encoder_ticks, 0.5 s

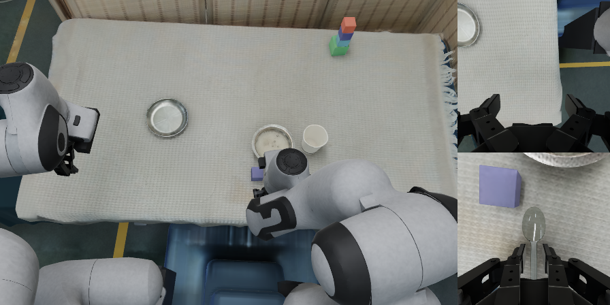R joints 8 3 13 -168 -3 171 -34, 302 -121 22, -1 0 -100, 24 -97 0, 23. L joints 9 -43 12 -155 10 111 60, 292 375 292, -2 2 -100, -100 1 2, 85. Camera 14 2 1152, 35 2 -94, 11 -99 2
2143,2083,2201,139,2010,3988,1664,23,2156,1555,2180,281,2161,3317,2727,85

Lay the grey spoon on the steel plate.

2142,2074,2206,137,2022,3982,1656,0,2156,1555,2180,281,2161,3317,2726,85
